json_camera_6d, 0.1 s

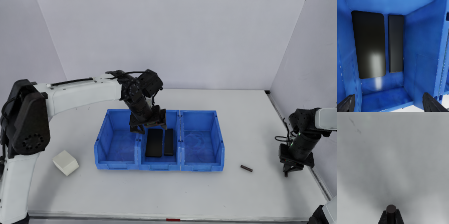R 432 210 751, -2 77 64, 92 26 -28, 9. L -53 62 752, 29 59 76, 96 -20 -21, 83. Camera 675, 0 -76 -66
{"right": {"position": [0.432, 0.210, 0.751], "rotation": [0.383, -0.587, 0.713, 0.924, 0.257, -0.285], "gripper": 0.009}, "left": {"position": [-0.053, 0.062, 0.752], "rotation": [-0.031, -0.784, 0.621, 0.957, -0.203, -0.209], "gripper": 0.083}}

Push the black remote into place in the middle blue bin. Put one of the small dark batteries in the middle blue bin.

{"right": {"position": [0.407, 0.172, 0.731], "rotation": [0.377, -0.601, 0.705, 0.925, 0.279, -0.257], "gripper": 0.000}, "left": {"position": [-0.096, 0.048, 0.728], "rotation": [0.070, -0.776, 0.627, 0.962, -0.114, -0.248], "gripper": 0.093}}
